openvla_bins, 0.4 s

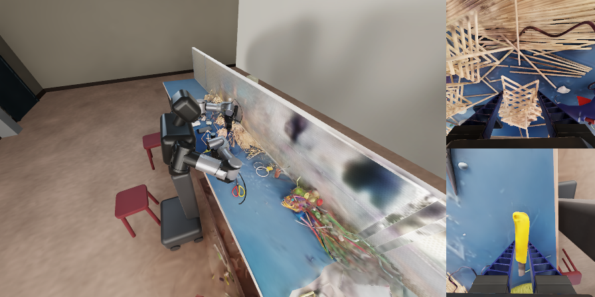R -50 153 1226, 1 74 68, -98 14 -15, 28. L 40 -167 1547, -2 65 76, 18 75 -63, 75. Camera 993, 0 -73 -68

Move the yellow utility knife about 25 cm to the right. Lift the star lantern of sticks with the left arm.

146 163 87 128 128 128 58 138 127 78 129 90 91 175
